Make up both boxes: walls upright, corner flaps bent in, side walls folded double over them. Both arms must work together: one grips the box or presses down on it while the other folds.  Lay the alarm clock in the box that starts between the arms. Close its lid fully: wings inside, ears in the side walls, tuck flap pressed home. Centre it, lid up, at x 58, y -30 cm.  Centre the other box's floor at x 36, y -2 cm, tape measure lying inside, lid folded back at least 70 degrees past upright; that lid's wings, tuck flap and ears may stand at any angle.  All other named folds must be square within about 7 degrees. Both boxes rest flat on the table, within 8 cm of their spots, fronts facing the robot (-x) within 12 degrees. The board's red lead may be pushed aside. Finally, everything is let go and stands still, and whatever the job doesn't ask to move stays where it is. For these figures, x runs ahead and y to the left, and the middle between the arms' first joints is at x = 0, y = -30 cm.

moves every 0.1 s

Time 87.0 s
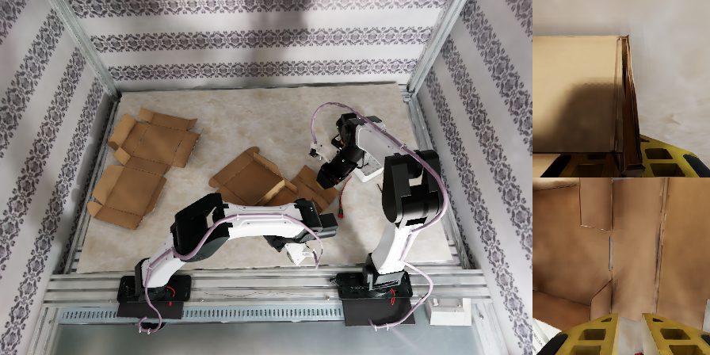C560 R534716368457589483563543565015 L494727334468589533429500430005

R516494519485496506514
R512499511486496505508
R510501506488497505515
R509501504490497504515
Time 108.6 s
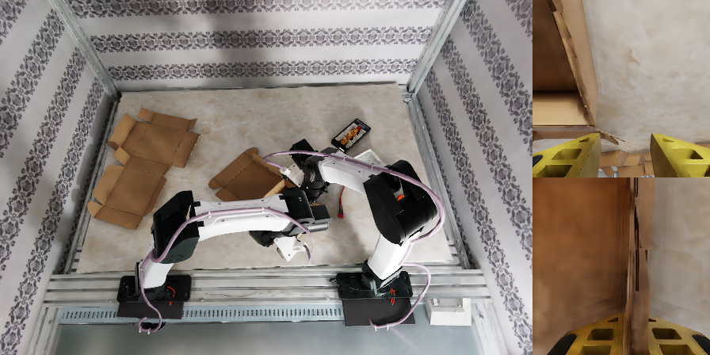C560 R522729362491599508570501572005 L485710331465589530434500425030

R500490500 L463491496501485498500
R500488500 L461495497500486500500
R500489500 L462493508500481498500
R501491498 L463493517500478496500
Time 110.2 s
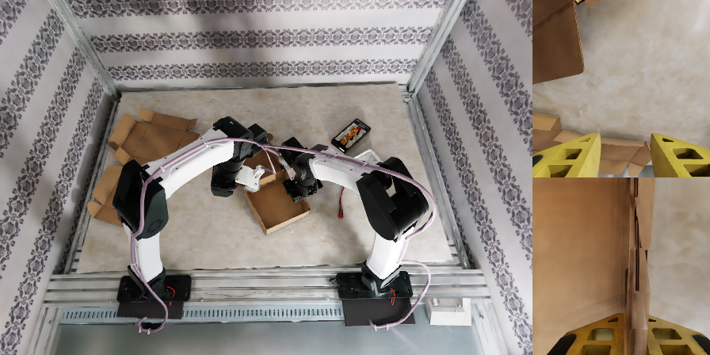C560 R516728364493599510591502542005 L456703361467594504499504400030

R492494501501520498496 L484505525499477496500
R491495501500521498496 L485504522502475495500
R490495501500522498496 L489505516503475494500
R490495501501523498496 L494505514505475494500
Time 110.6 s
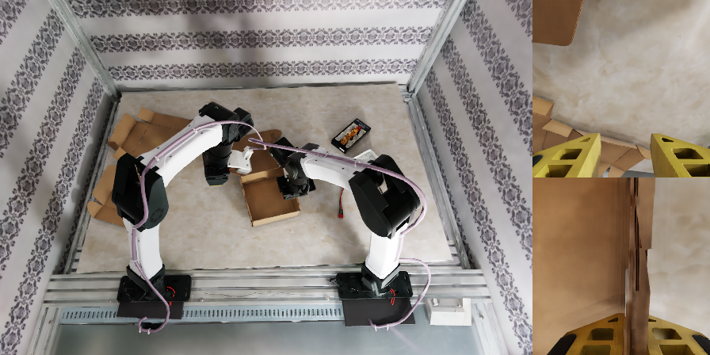C560 R511728365495599511597502523005 L451702367471596499523506403030

R490495500501523498496 L496506515506474493500
R490494500501523498496 L497505518508473492500
R495494500501516497496 L498505521510473491500
R500494499501510497496 L499504523511473490500
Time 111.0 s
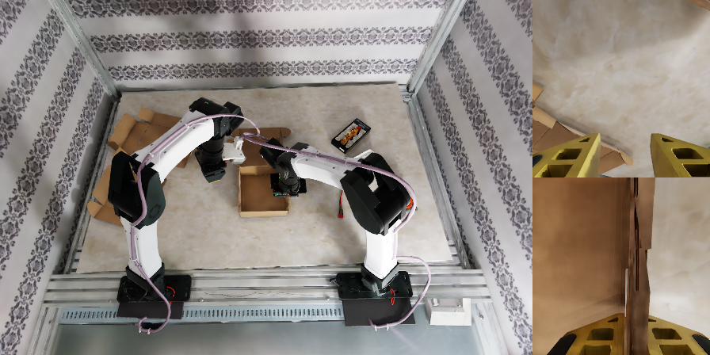C560 R507728365497599512600503503005 L448703370476597497546509412030

R505502498501505497496 L500503523512473490500
R506509498501502497496 L499501523512472490500
R506509498501500497496 L499500523513472490500
R506507498501499497496 L498499523513472490500
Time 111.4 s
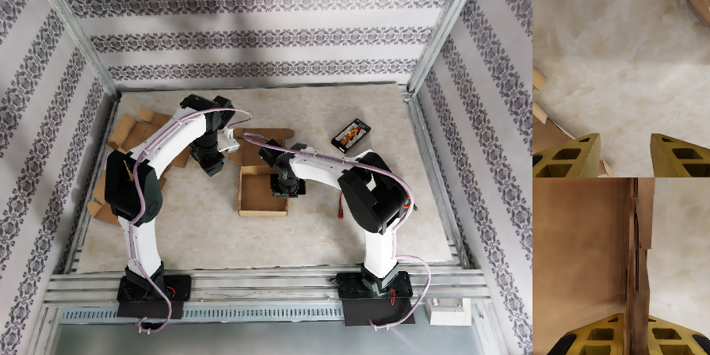C560 R507729365498599511600502499005 L446704375482598499567511427030

R506503498501499497526 L498498523514472489500
R506503498501499497526 L497498522514472489500
R506493498501499497518 L496498522513472490500
R506483497501499497500 L497498524514472490500
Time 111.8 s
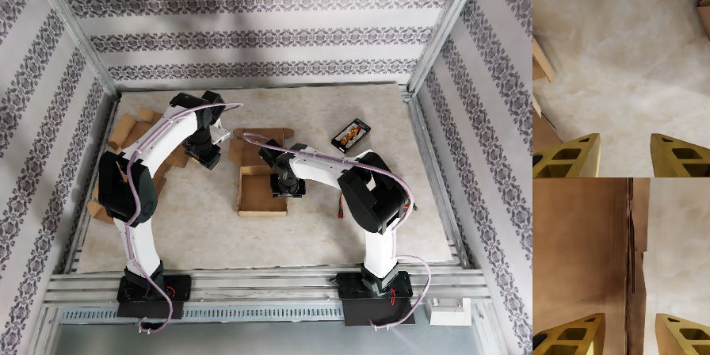C560 R507729365498599511600502499030 L444703379488599503584512448030

R505473498501499497500 L497498524514472490500
R504463498 L497498524514472490500
R503456499 L496496525514472489500
R505453497 L496496526515472489500
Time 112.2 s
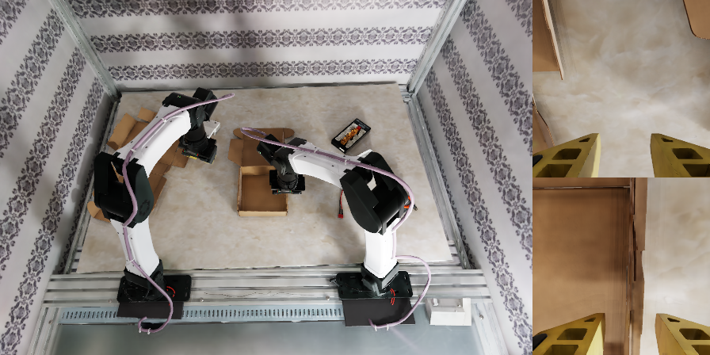C560 R507724366499599511600501499030 L442704384492599508595510472030

R519455500501496500509 L496496524514474490500
R532458505500493501509 L498495522513477491500
R542461508498490501505 L499495522513479492500
R534468506498490501500 L499495518511484493500
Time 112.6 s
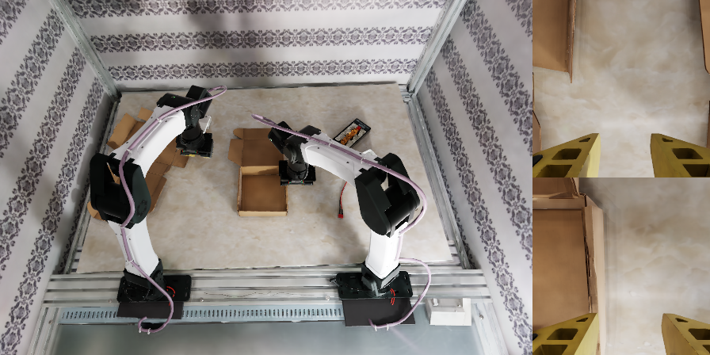C560 R516716370500599511600500500038 L441704387495599513599506492030

R530471503498487503511 L500496515509489495500
R530472503497485504511 L500496513508493496500
R535470505497484505505 L501496511508496496500
R528473504498488505500 L501496511508497497500
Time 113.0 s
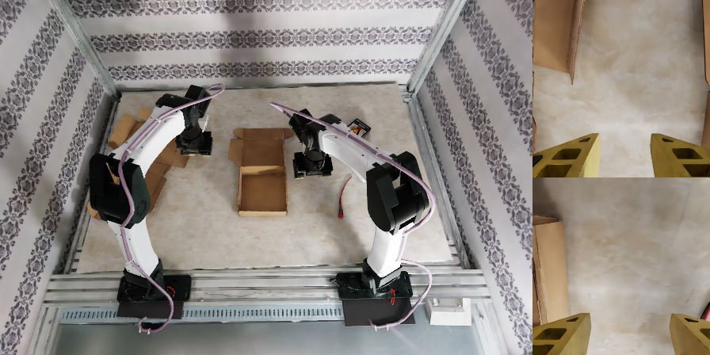C560 R527713374500600507600500507048 L441704388495599515600505498030

R526475503498486506510 L501496510507497497500
R527477502498484506510 L501495510506498497500
R533477506498483507506 L501496509505498498500
R527479504499487506500 L501499506503499499500
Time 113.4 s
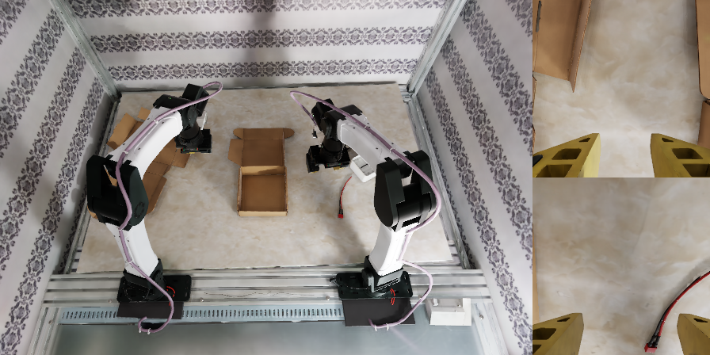C560 R538711378496600505599503515058 L441703390497598520600503500030

R525482503498485506511 L501500502
R526485503497484506511
R531487506496483506505
R526492503496486505500
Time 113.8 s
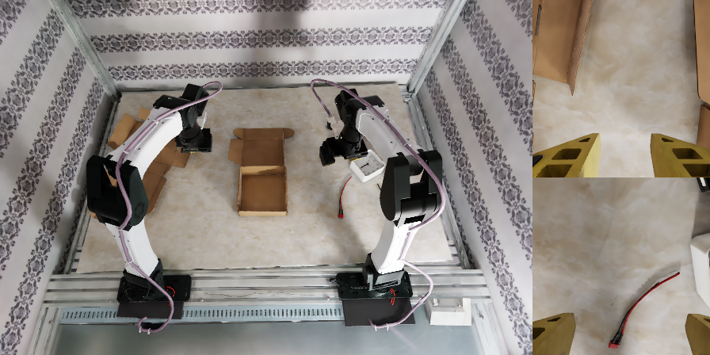C560 R549708383493600504597506523068 L441703391497598521600502501030

R525497501494485505510
R526498501493484506510
R531497506494483506506
R524496502495487506500
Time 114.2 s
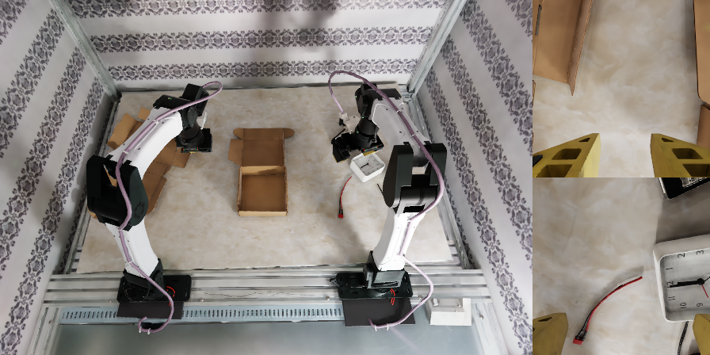C560 R560709387492600500594508532078 L441703391497598521600502501030

R522499500495486506511
R521501500494485507510
R522504502494485507505
R520503500495488507500
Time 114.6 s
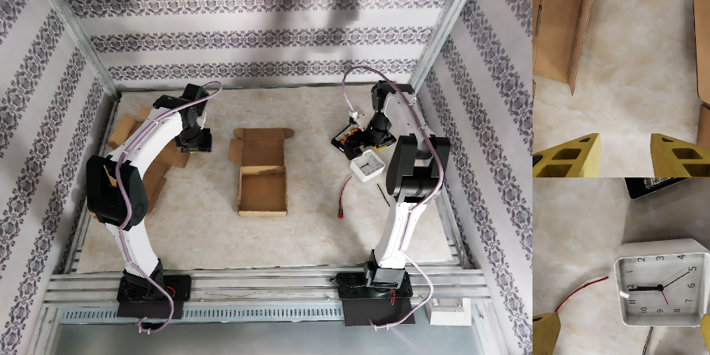C560 R569712391490599495591511540088 L441703391497598521600502501030

R513504496496489506505
R506503495496490506505
R503504495497492506500
R503504496497494506500
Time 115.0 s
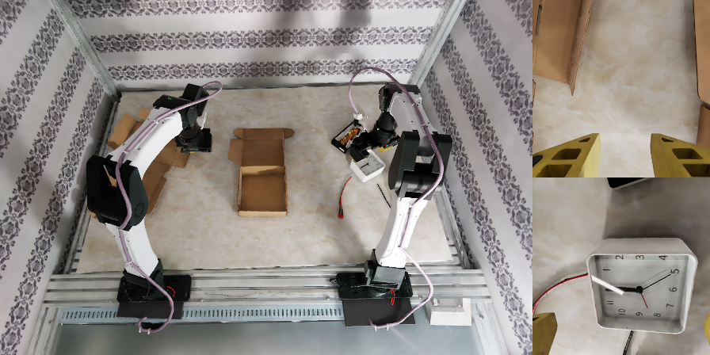C560 R574715392490599492588513546092 L441703391497598521600502501030

R503502496498495506500
R501501497498495506500
R501501499499496505500
R500501499499496505500
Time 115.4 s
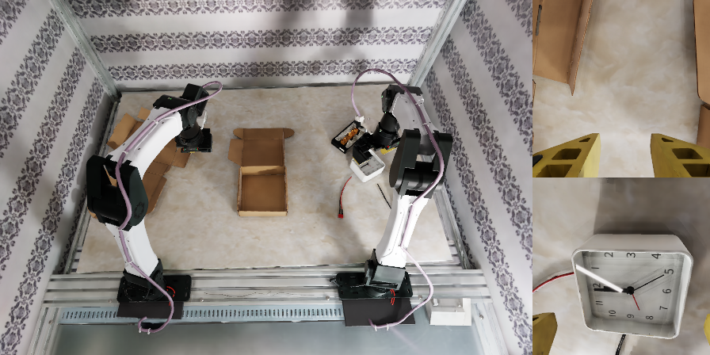C560 R576718391489599490587514547092 L441703391497598521600502501030

R501501499499496505500
R500499500500496505500
R499497500500497505500
R497495500501497505500
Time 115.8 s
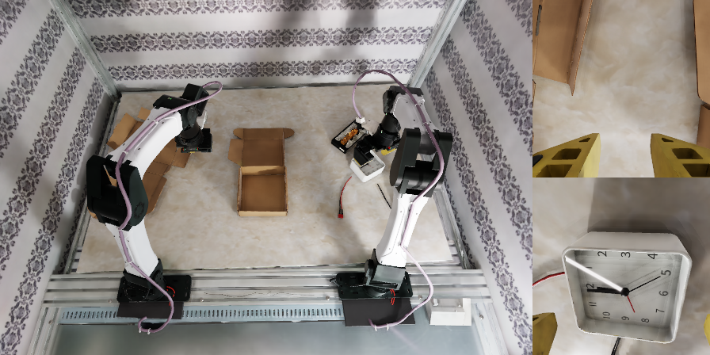C560 R577719391489599489586515548092 L441703391497598521600502501030

R496494500501498505500
R496495499500498505500
R496495499500498505500
R497495499500498504500
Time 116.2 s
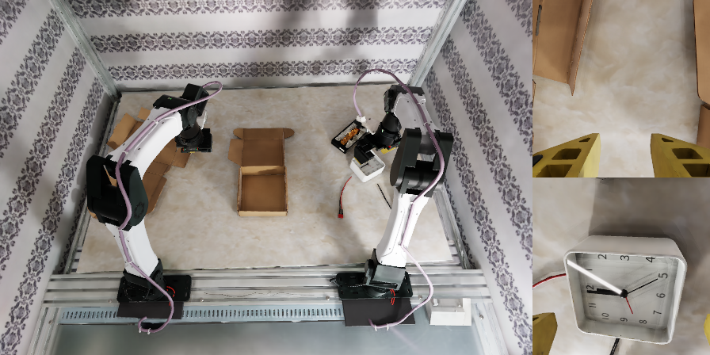C560 R577718392487599491585516549092 L441703391497598521600502501030

R497497496499499503500
R497499495
R498499495
R499499496
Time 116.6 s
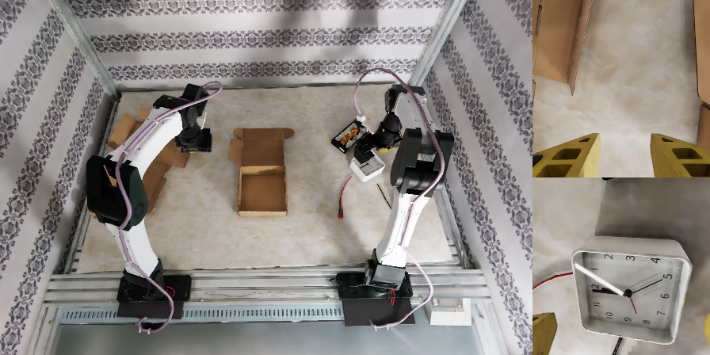C560 R576718392485598490585518550092 L441703391497598521600502501030

R500499497
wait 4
R501497498
R501494497
R501494497
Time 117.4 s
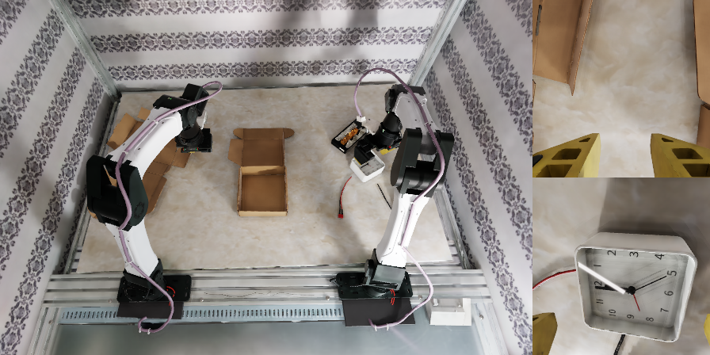C560 R576718391484598489585519550092 L441703391497598521600502501030

R501495498
R501502499
R501510499
R501517499
